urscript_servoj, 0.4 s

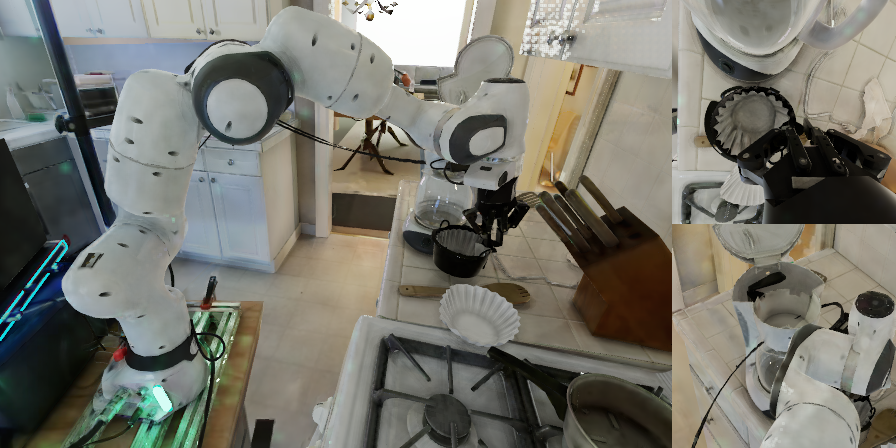R joints -1 22 17 -93 -8 127 109, 698 171 98, 19 6 -98, 98 1 19, 23. Camera 330 -486 492, 1 88 -48, 100 -1 1
servoj([-0.0145, 0.3861, 0.2955, -1.6267, -0.1483, 2.2121, 1.9044])
rq_move(189)

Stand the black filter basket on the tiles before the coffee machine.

servoj([0.0036, 0.3767, 0.2735, -1.6353, -0.1357, 2.2133, 1.8955])
rq_move(254)
